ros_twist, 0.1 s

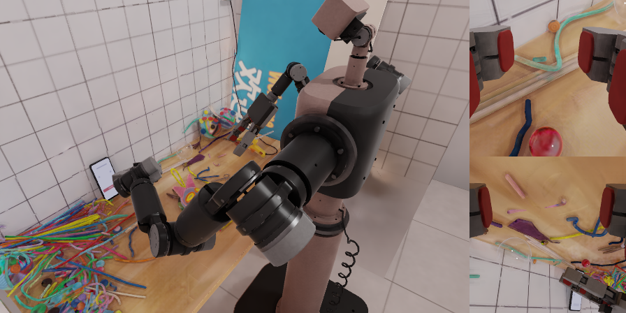R 496 -205 75, 38 47 -80, -74 67 4, 106. L 700 125 56, 61 -62 -49, -71 -70 0, 66. Camera -169 702 788, 49 -67 -56, -81 -59 0

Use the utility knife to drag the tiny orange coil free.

right_twist: {linear: {x: -0.150, y: 0.231, z: 0.034}, angular: {x: 0.33, y: -0.43, z: 0.88}}
right_gripper: {position: 0.106}
left_twist: {linear: {x: 0.000, y: 0.000, z: 0.000}, angular: {x: 0.00, y: 0.00, z: 0.00}}
left_gripper: {position: 0.066}
